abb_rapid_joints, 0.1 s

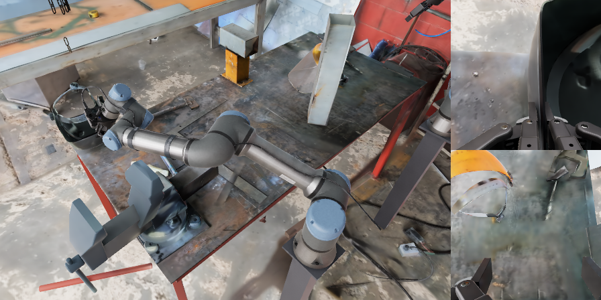R joints -72 -54 -112 -77 82 16, 372 -556 414, 47 1 -88, 0 -100 -1, 87. L joints -64 -159 -28 -49 99 -62, 955 864 116, 44 39 -81, 89 -10 44, 8. Camera -215 1074 1085, 54 -43 -72, -64 -77 -2
T_ROB_R: MoveAbsJ [-71.6,-53.5,-112.3,-76.7,82.1,15.9], vmax, fine, tool0;
T_ROB_R: g_MoveTo 87.1;
T_ROB_L: MoveAbsJ [-64.0,-158.8,-28.0,-48.7,99.3,-61.6], vmax, fine, tool0;
T_ROB_L: g_MoveTo 8.2;

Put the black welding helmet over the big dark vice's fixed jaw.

T_ROB_L: MoveAbsJ [-64.0,-158.9,-27.2,-49.2,99.4,-61.6], vmax, fine, tool0;
T_ROB_L: g_MoveTo 0.2;
